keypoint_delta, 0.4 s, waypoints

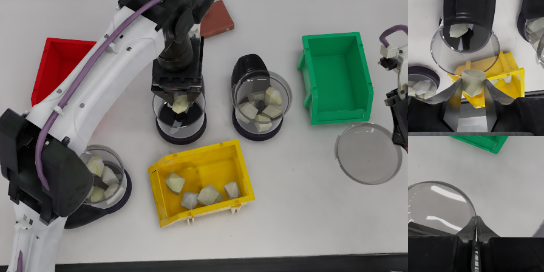R 322 701 269, -17 91 39, 91 -1 41, 3. L -42 722 354, 8 99 12, 100 -7 -6, 29. Camera 868, 0 93 36, 100 0 0

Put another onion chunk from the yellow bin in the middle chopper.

R500500500504500502496500498 L504518503490503494499501493
